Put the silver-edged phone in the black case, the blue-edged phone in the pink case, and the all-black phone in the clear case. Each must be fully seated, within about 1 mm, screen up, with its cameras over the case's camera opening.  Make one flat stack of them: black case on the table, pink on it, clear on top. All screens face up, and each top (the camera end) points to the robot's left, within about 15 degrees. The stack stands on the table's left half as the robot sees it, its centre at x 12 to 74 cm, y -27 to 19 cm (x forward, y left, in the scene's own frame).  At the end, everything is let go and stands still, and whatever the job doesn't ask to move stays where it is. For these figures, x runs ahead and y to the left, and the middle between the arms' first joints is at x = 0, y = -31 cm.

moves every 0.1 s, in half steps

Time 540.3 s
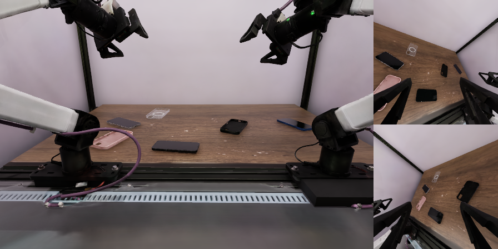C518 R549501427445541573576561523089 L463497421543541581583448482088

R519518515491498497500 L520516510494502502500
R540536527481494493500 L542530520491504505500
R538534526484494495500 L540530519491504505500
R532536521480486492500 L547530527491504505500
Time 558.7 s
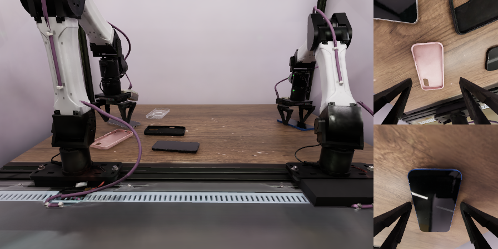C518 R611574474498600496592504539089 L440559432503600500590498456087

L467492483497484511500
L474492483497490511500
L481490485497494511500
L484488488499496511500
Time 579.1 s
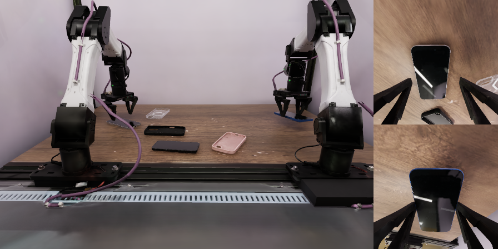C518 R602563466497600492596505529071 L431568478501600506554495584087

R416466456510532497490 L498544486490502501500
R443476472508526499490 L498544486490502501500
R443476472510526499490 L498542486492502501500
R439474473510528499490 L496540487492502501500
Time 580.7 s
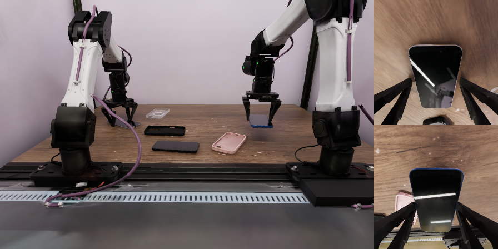C518 R564560441498600496599501484071 L430574476501600502555498584087

R428486452506534500490 L500494500
R439484461506524500490 L500496500
R442484462506526500490 L500496500
R443484462506530500490 L500496500
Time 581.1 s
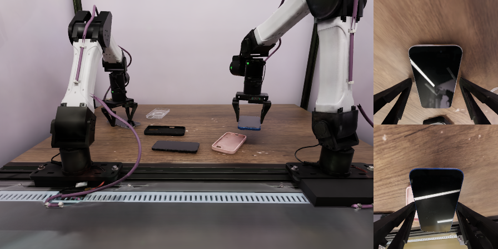C518 R554559435499600496596500473071 L430574476501600502555498584087

R434486452506534500490 L500496500
R445486459506526500490 L500496500
R451492465507526502490 L500496500
R459498471506526500490 L500496500
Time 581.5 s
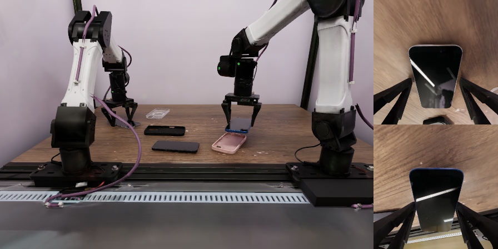C518 R545559428499600497593500462071 L430574476501600502555498584087

R459504469506524500490 L500496500
R457502470504520501490 L501496502
R470502478504518501490 L501496502
R484508490504514501490 L501496502
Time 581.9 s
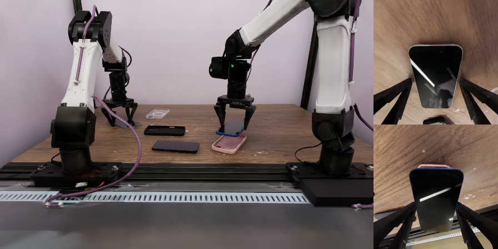C518 R539560424498600498589501454071 L430574476501600501555498584087

R494516494504508499490 L501496502
R498520494 L501496502
R499522496 L501496502
R497522497 L501496502
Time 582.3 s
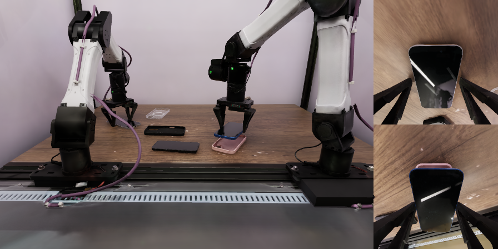C518 R538562424498600499587502451071 L430574476501600502555498584087

R497524497 L501496502
R499526496
R499520496
R499514496
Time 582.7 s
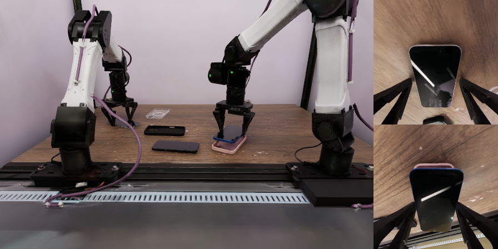C518 R538565424497600499587502451071 L430574476501600502555498584087

R499508496
R501506496
R503506495
R503506495
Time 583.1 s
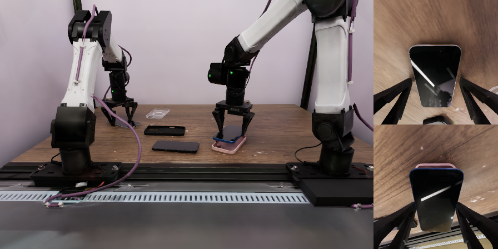C518 R538565424497600499587502451071 L430574476501600502555498584087

R503506495
R503504497
R502504499
hold
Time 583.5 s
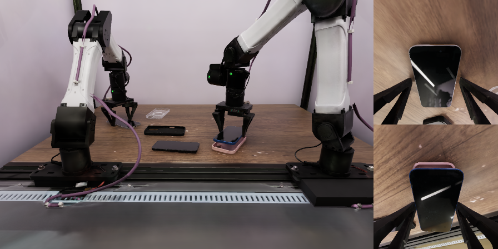C518 R538566424499600499588501452071 L430574476501600502555498584087

hold
hold
hold
hold
R497506505 L500500500500500500472
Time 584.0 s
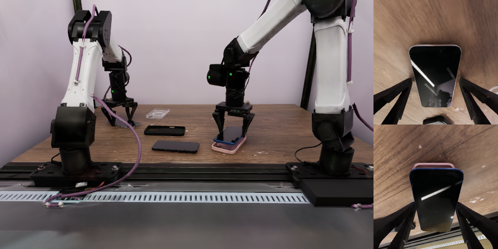C518 R538566424499600499588501452071 L430574476501600502555498584083

R497514509497498503490 L498500501500500500472
R497518509 L500500500500500500481
R497518509 L500500500500500500489
R496512508 L500500500500500500489
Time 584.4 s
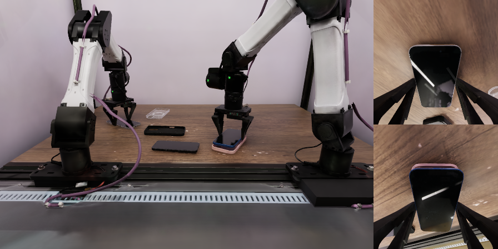C518 R537569424500600499588500453071 L430574476501600502555498584071

R497512505 L500500500500500500489
R499508503 L500484500
R500506500 L500470500
L501440502
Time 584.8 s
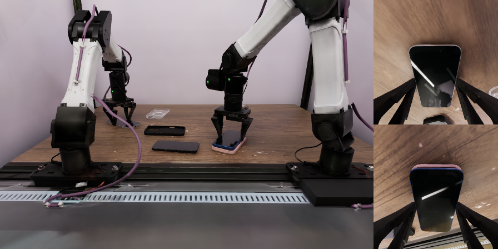C518 R537570425499600499588500453071 L430573475501600501555499584071

L503410503
L502412508
L529426491504492501490
L553450470500484500490
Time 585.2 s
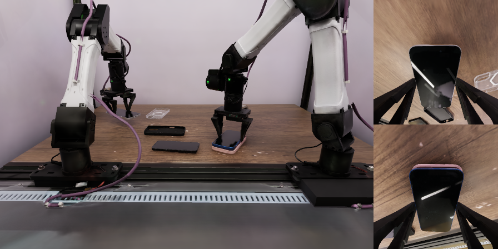C518 R537570425499600499588501453071 L431563476501600503553497585071

L569468459498478501490
L585484451496476499490
L587494451496472499490
L582500455498468501490
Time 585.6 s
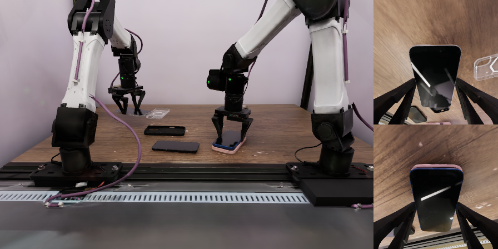C518 R537570424498600498588501453071 L444560469501600501546498589071

L581502457498466501490
L581500459501466502490
L581498463503466501490
L583500463503464501490
